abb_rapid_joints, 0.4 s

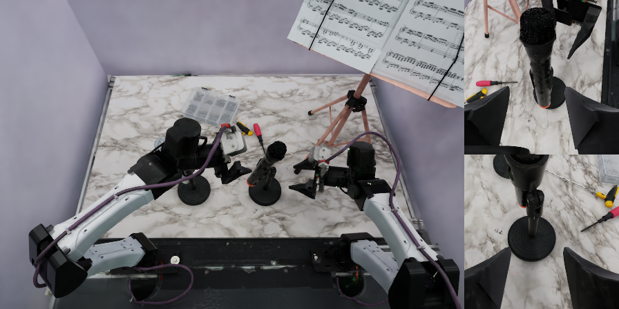R joints 4 53 29 -17 -62 -44, 214 -150 156, 29 91 -30, 96 -27 10, 64. L joints -45 63 58 -13 29 18, 205 6 290, 26 -92 -28, -96 -22 -14, 66. Camera -169 47 963, 50 -1 -87, -1 -100 0
T_ROB_R: MoveAbsJ [3.6,52.7,28.7,-16.6,-62.4,-43.6], vmax, fine, tool0;
T_ROB_R: g_MoveTo 64.2;
T_ROB_L: MoveAbsJ [-44.6,63.1,57.7,-12.9,28.9,17.5], vmax, fine, tool0;
T_ROB_L: g_MoveTo 65.9;

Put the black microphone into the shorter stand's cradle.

Stop;
